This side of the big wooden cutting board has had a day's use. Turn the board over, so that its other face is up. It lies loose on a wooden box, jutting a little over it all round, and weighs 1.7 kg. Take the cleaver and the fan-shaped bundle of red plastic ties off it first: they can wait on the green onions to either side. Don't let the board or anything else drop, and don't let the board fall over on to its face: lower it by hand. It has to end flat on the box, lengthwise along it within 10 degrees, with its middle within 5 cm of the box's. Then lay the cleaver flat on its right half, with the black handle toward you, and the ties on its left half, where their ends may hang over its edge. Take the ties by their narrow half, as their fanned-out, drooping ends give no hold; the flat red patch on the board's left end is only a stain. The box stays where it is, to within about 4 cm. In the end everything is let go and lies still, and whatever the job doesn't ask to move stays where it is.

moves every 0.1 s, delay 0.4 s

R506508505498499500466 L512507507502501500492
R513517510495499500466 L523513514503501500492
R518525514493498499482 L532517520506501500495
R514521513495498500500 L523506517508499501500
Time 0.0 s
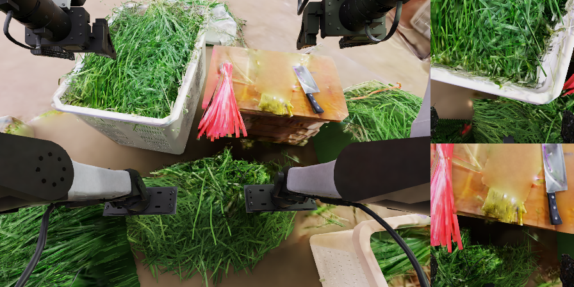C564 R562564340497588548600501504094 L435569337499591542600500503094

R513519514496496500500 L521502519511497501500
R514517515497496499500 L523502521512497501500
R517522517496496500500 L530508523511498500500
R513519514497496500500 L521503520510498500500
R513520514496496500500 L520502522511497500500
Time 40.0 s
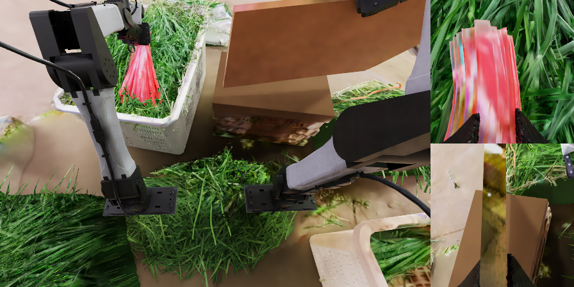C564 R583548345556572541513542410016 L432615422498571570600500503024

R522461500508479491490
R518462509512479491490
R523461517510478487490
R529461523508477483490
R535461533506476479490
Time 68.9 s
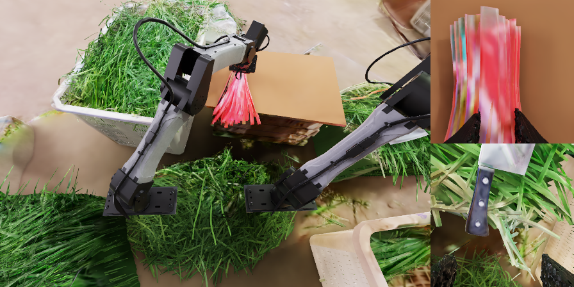C564 R656629330524596486539477411066 L532636408507576564599501487024

R516509533514504497500 L499503498
R517508533514503496500 L499503498
R518508534515502495500 L499503498
R519508534515502495500 L499503498
R520508534515502495500 L499503498
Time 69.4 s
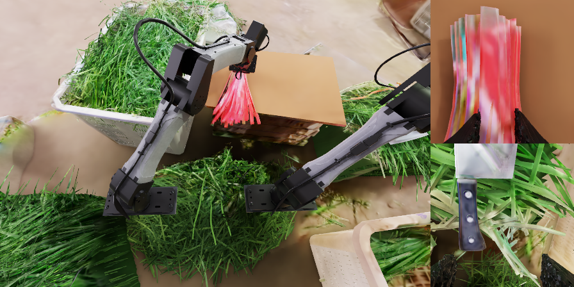C564 R660634328517597481525477406066 L532636409508576564599501487024

R520507535515502495500 L499503498
R518505535515501494500 L499503498
R516502535515501494500 L499503498
R516500535515500494500 L499503498
R516500535515500494500 L499503498
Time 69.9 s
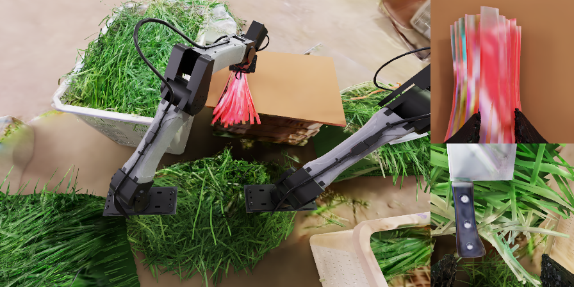C564 R661638328515597480522476405066 L532636409508576564599501487024

R516500535515500494500 L499503498
R515500534515500495500 L499503498
R512501531514499496500 L499503498
R509502526512499497500 L499503499
R506501519509499498500 L499503498
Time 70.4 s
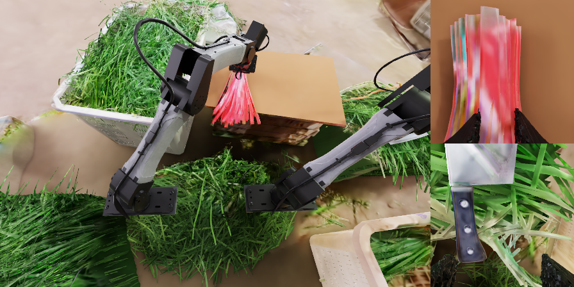C564 R662638328516597480521477405066 L532636409508576564599501487023

R504500514506499498500 L499503498
R502500509504499499500 L499503499
R501500505 L499503499
R499500503 L499503499
L499503499
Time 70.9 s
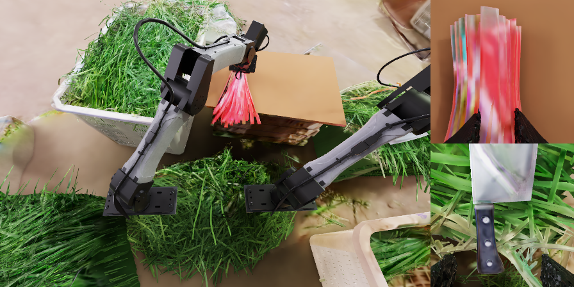C564 R665639333518598489519485403066 L532636409508576564599501487023

L499503499
L499503499
R500500498 L499502499
R500500497 L499502499
R500500498 L499502499
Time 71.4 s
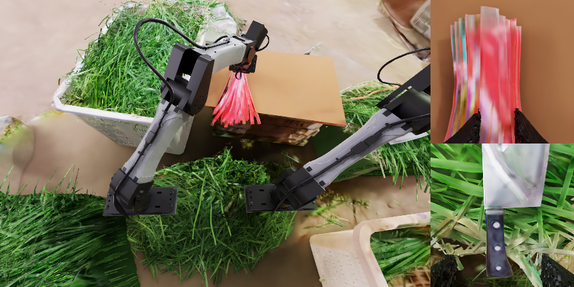C564 R666639336519598492520489403066 L532636409508576564599501487023

R500500498 L499502499
R500500498 L499502499
R500500498 L499502499
R501507499499500500495 L499501499499500500540
R501514500499501500495 L499501499499500500540
R501520501 L499495498499500500540
R502523501 L502488496500501499520
R502523500 L503478492500501499514
R502524499 L505467488500501498505
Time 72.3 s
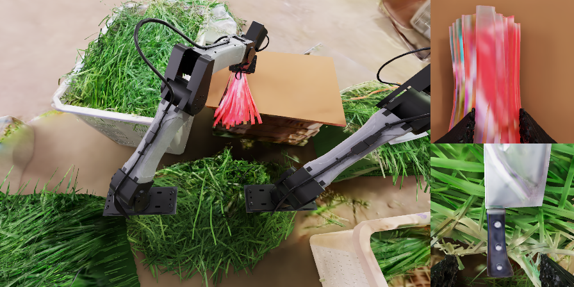C564 R666639336519598492520488403063 L532637409507577564599502488046

R501524498 L500454483
R500525497 L496441479
R499521496 L496439480501502498500
R499519495 L493430483505502496500
R500518495 L490424485508502494500
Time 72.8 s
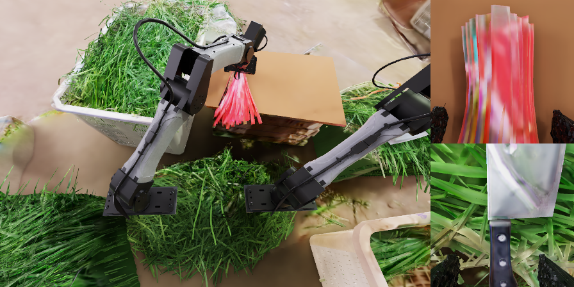C564 R667645337520598493520489403061 L530637409504577563599503490079

R499516494 L494428490509502494500
R498517494 L498425496511502493500
R498518493 L492427495511502493500
R499519494 L482430488509502494500
R499520493 L476425487510501493500
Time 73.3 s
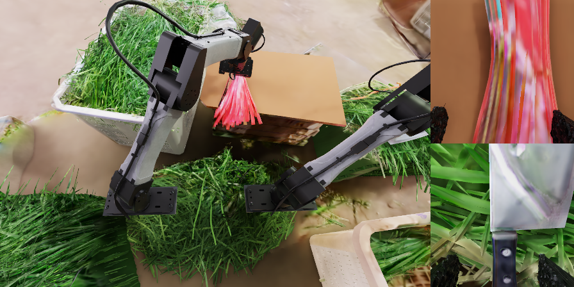C564 R668649337520598493520489403061 L524634399501583556599506489079

R498517494 L485427497512501492500
R497513494 L484428496513501493500
R497510494 L483432492512502493500
R497509494 L478433487511502494500
R496509494 L475426488512502493500
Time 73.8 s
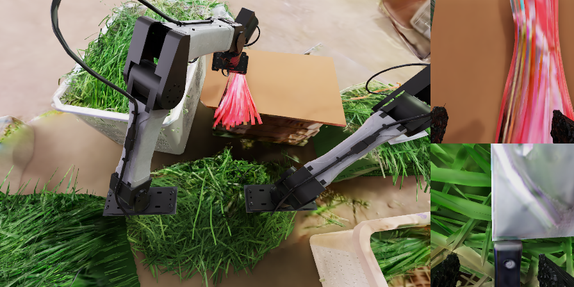C564 R669653338520598493520489403061 L516622392501584555599506488079

R496509494 L474423488512502493500
R497507494 L475428486511502494500
R500503496 L483440489510502495500
R501501497 L486448489509502496500
R501500498 L487454489508503496500
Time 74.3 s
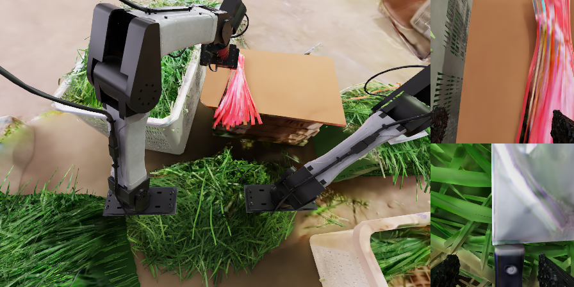C564 R668655337520598493520489403061 L506612386502583556599505489079

R501500497 L487454489508502496500
R501499498 L487451491509502495500
R501500498 L491450493510502495500
L493453494510502495500
L493456494510502496500
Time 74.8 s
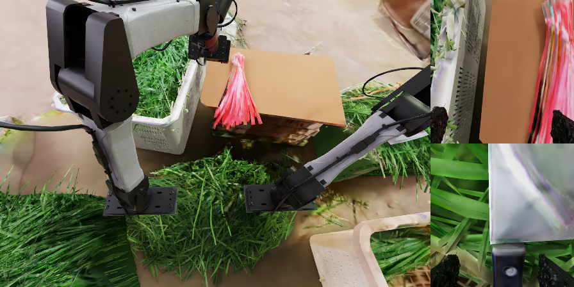C564 R667656337519598492520488403061 L499603382503582557599504489079

L493458494510502496500
L493457494510502496500
L493456495510502496500
L496457497510502495500
L497460497510502495500
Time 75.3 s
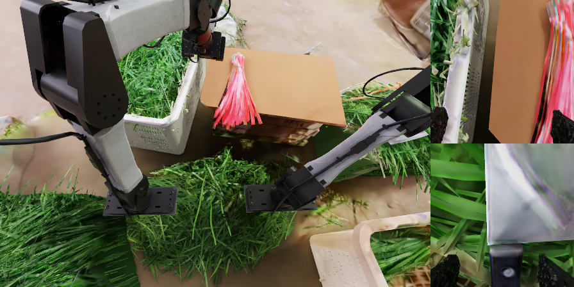C564 R668656336519598492520488403061 L495600379504582557599503489079

L499462498510501495500
L500462498510501496500
L500461499510501496500
L500460499511501495500
L500463500510501496500
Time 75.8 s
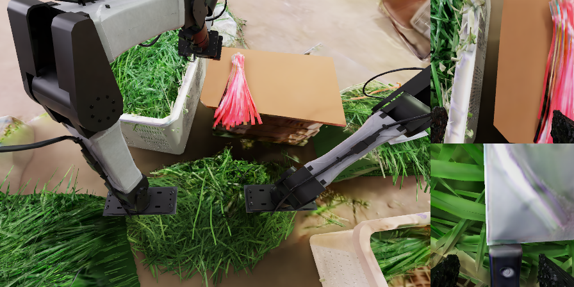C564 R668656336519598492519488403061 L493598378504583556599503488079

L501470500508501496500
L501482502506501498500
L502492504503501499500
L502496504
L503497504
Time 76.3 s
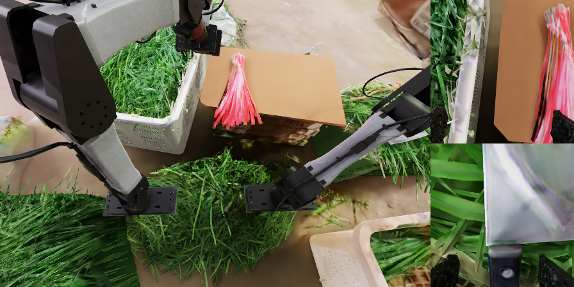C564 R668657336519598492519488403061 L493592377506580560599502488079

L503496504
L502497504
L502498503
L502498502
L501499502
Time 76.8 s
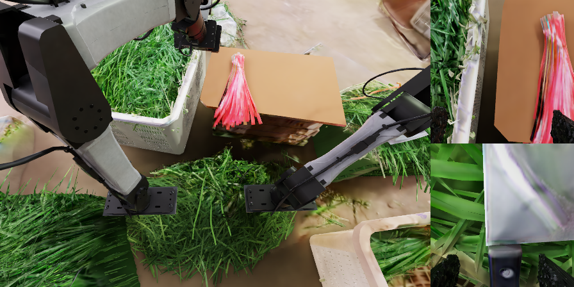C564 R668657336519598492519488403061 L493589377507578562599502487079

hold
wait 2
R500499500500500499460
R500499500500500499460
R500499500500500500460
R498499504502499500474
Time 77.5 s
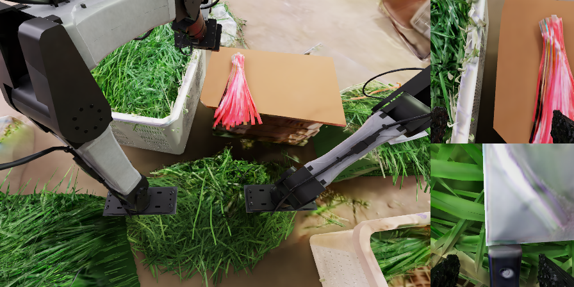C564 R668657336519598492519488403061 L493589377507577563599501487079

R498499504502500500474
R498500503502500500475
R498484503
R498469503502499501490
R494452504502496501490
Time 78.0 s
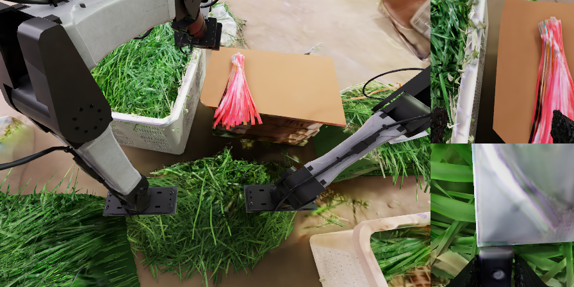C564 R668656335520597490519486403027 L493588378507577563599501487079

R492434506502493501490
R487418508502487501490
R492422508503489498490
R490412509504486497490
R492428509503489497490
R481431514503484498490
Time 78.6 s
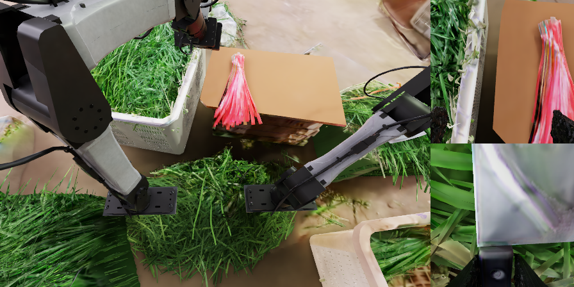C564 R666654335516598490523486404027 L493588378507577563599501487079

R470433519503480500490
R459439524503478501490
R453447527503477501490
R455458523502480501490
R456468522502481502490
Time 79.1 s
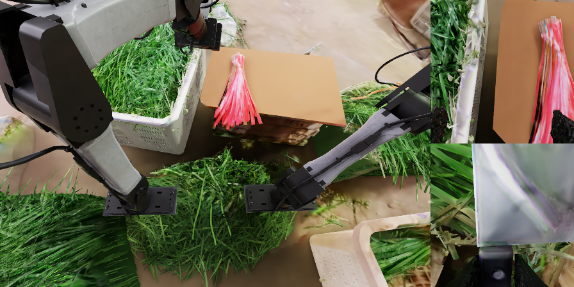C564 R664639336516598493534488407027 L493588378507577563599501487079

R458472521502482501490
R459473521503482501490
R459470524504482500490
R460467527505481499490
R461467527506482499490
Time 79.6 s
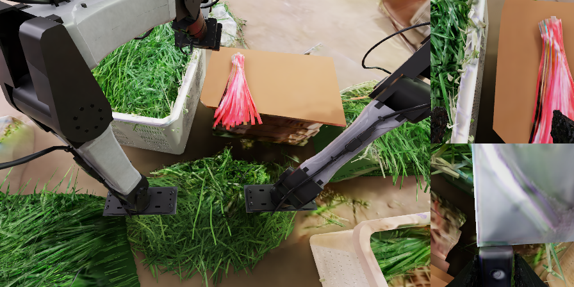C564 R650629346514599497557490419027 L493588378507577563599501487079

R460468527506482499490
R459470526506482500490
R460471525505482500490
R459471526505482500490
R459471526505482500490
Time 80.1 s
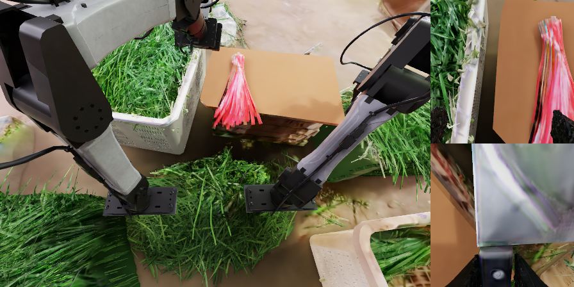C564 R633628355509600498576492435027 L493588378507577563599501487079

R459471524506482501490
R458470523505482502490
R458470523505482502490
R458469522505483502490
R457471524505482502490
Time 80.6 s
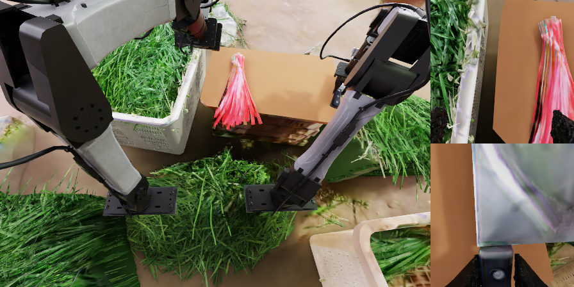C564 R618628365507600500589494454027 L493588378507577563599501487080

R457475526505482503490
R468478519504486502490
R476490513503490503490
R481504508501492503490
R486514505501495503490
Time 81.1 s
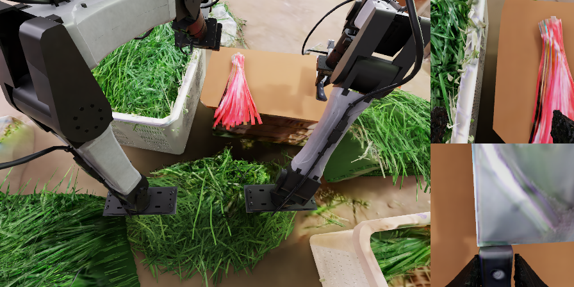C564 R603626374504600503597497475027 L493588378507577563599501487080

R491521502500496502490
R493519502501498502490
R494515505502498502490
R495511507503498501490
R494510507503498501490
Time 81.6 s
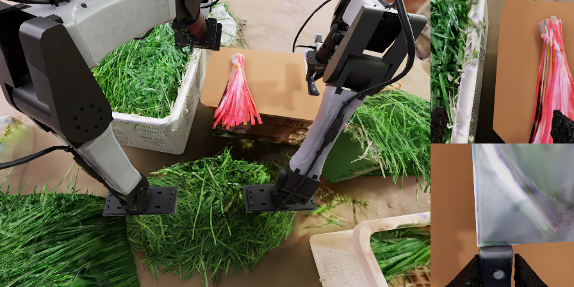C564 R596626378502600505599499485027 L493588378507577563599501487080

R494508505502498502490
R494508505502498502490
R493507505502498502490
R493509504
R493509504
